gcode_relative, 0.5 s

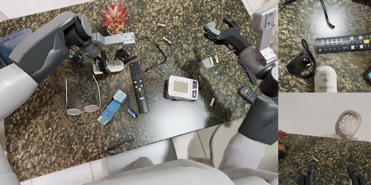R 464 -331 237, 93 23 -27, 24 -97 -1, 70. L 477 66 56, -2 -18 -98, -100 6 1, 41. Camera 146 3 748, 27 -6 -96, -21 -98 0

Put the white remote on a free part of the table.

T2 G91 G1 X-22.4 Y14.8 Z30.5 A0.1 B-0.2 C-7.2 S23.4
